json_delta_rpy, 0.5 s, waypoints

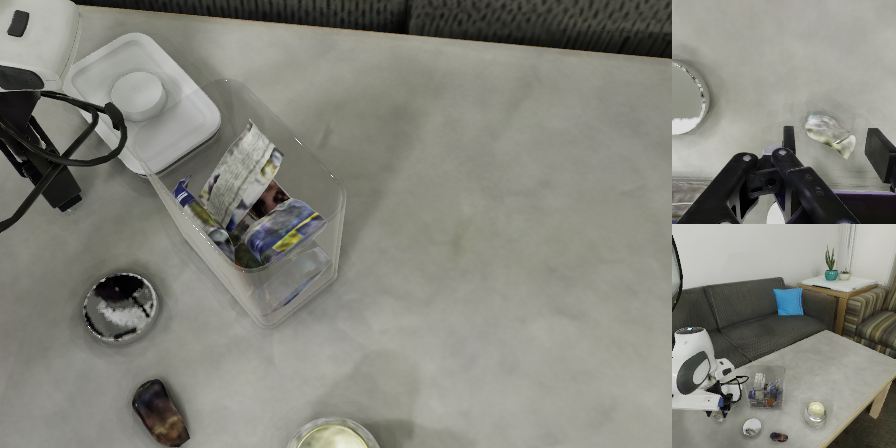R 433 128 44, 0 -1 -100, -61 79 0, 56. Camera 681 -205 579, 2 45 -89, 100 -5 -1

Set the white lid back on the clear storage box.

{"arm": {"position": {"x": 2.4, "y": 4.8, "z": 26.1}, "rotation": {"roll": 0.4, "pitch": -0.1, "yaw": 0.0}, "grip": 0.79}}
